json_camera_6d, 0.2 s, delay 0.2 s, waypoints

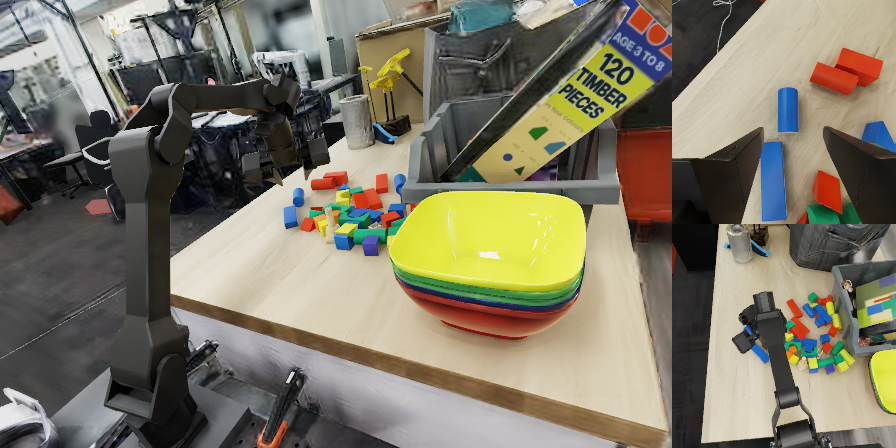R -100 -105 842, 12 49 87, 98 -22 -1, 53. Camera 353, -21 -86 -46
{"arm": {"position": [-0.100, -0.105, 0.842], "rotation": [-0.186, -0.845, 0.501, 0.976, -0.219, -0.007], "gripper": 0.053}}

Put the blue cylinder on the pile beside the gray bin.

{"arm": {"position": [-0.099, -0.095, 0.862], "rotation": [-0.178, -0.848, 0.499, 0.976, -0.217, -0.021], "gripper": 0.054}}
